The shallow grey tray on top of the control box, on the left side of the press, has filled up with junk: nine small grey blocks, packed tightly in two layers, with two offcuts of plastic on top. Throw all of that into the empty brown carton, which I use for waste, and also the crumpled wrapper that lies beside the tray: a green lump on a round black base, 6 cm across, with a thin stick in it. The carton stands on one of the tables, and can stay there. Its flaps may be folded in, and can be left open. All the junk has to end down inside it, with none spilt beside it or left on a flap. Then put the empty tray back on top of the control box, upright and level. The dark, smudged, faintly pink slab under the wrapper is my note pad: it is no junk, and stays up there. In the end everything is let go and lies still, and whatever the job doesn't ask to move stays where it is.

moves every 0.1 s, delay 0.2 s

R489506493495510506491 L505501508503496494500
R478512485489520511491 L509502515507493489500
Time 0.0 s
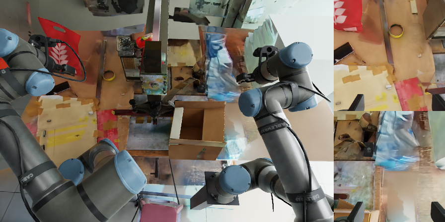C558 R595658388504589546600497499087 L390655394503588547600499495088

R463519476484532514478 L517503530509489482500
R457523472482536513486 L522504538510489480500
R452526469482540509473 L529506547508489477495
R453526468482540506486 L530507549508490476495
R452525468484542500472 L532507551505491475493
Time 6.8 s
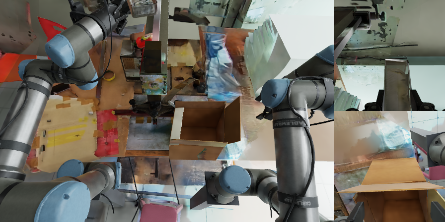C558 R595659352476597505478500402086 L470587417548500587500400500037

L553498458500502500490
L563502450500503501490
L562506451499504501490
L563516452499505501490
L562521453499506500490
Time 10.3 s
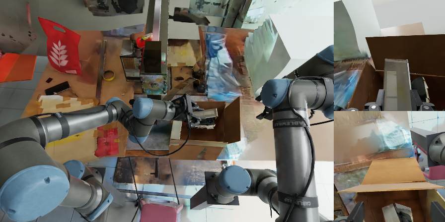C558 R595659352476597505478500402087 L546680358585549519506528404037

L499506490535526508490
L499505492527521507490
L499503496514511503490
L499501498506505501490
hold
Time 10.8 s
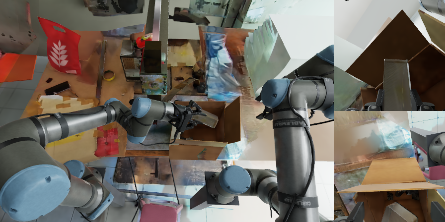C558 R595659352476597505478500402087 L545682354586550511466572440037

hold
hold
hold
hold
hold
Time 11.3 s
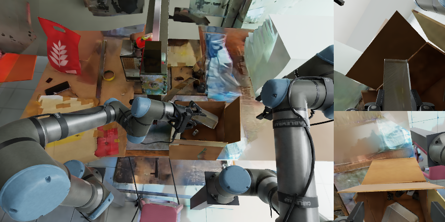C558 R595659352476597505478500402087 L545682354586550510464574443037

L498488501494494497490
L497476502488489494490
L494456504479481490490
L493445506475477487490
L489440507471476484490
L488443507472477482490
L485446509472480479490
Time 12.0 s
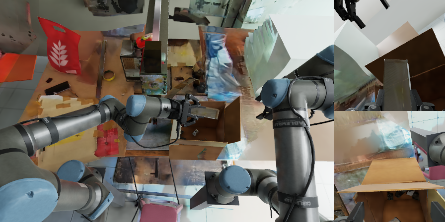C558 R595659352476597505478500402087 L543666355588543519490557418037

L483447511472481477490
L481450513472483475490
L480451513472484474490
L479452514473484473490
L478453514474485473490
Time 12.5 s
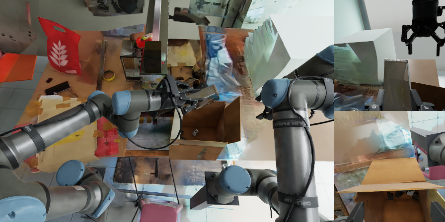C558 R595659352476597505478500402087 L536644359592526530527515405037

L478454514474485473490
L478453514474485473490
L477453514473485473490
L476454515474485473490
L473455518474485473490
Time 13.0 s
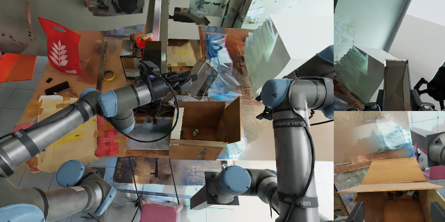C558 R595659352476597505478500402087 L526621367588503548544453423037

L470456520474485473490
L463457525474485473490
L458459529475484473490
L450463537477485476490
L445467540478486478490
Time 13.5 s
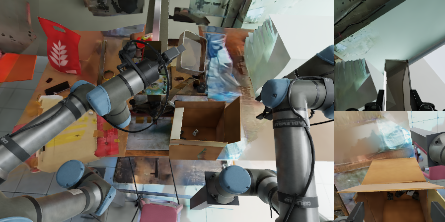C558 R595659352476597505478500402087 L512601377572495569529412463037

L440475545483489482490
L440482545486490485490
L440491548492493490490
L440495547494495493490
L440502549498497497490
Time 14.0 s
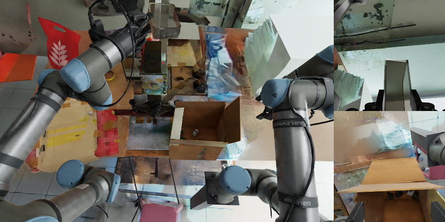C558 R595659352476597505478500402087 L487589398556499583504400496037

L440506549498497499490
L442513550
L443517550
L446525550
L449530549500499500490
